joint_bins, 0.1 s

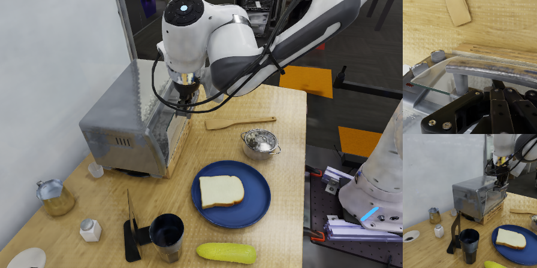R joints -16 2 24 -120 -34 125 22, 584 -11 229, 17 -43 -89, -4 90 -44, 0. Camera 365 550 653, 22 -70 -68, -95 -30 0

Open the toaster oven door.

127 119 127 113 121 143 139 0
